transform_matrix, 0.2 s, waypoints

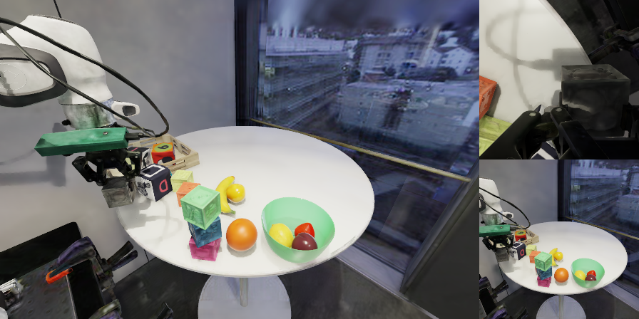R 314 76 101, 0 0 -100, -86 50 0, 48. Camera 255 -418 399, 60 63 -48, 72 -69 -1
matrix: -0.504 -0.864 -0.001 0.314 -0.864 0.504 -0.003 0.076 0.003 -0.001 -1.000 0.101; gripper: 0.048

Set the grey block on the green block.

matrix: -0.504 -0.863 -0.002 0.315 -0.863 0.504 -0.003 0.073 0.003 0.000 -1.000 0.113; gripper: 0.009
